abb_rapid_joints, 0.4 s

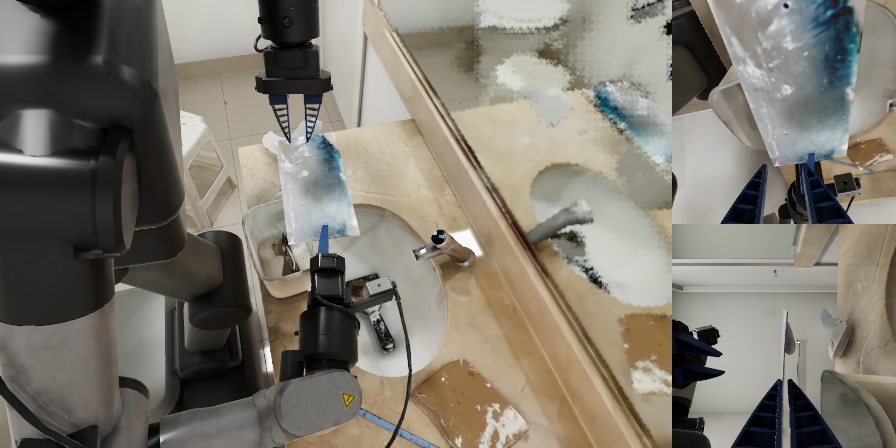R joints 8 -35 3 -96 54 -74 74, 256 -101 172, 24 97 -1, 2 -1 -100, 4. L joints -84 67 -57 -131 106 72 -71, 244 38 279, -8 -33 -94, 97 -23 0, 27. Camera 179 -461 740, 15 54 -83, 97 -25 1
T_ROB_R: MoveAbsJ [8.4,-35.2,2.7,-95.7,53.9,-73.5,74.2], vmax, fine, tool0;
T_ROB_R: g_MoveTo 4.5;
T_ROB_L: MoveAbsJ [-84.3,67.0,-57.4,-130.6,105.5,72.5,-70.8], vmax, fine, tool0;
T_ROB_L: g_MoveTo 26.9;

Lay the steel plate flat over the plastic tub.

T_ROB_R: MoveAbsJ [8.9,-40.9,5.0,-88.3,46.1,-80.1,65.7], vmax, fine, tool0;
T_ROB_R: g_MoveTo 0.3;
T_ROB_L: g_MoveTo 27.5;
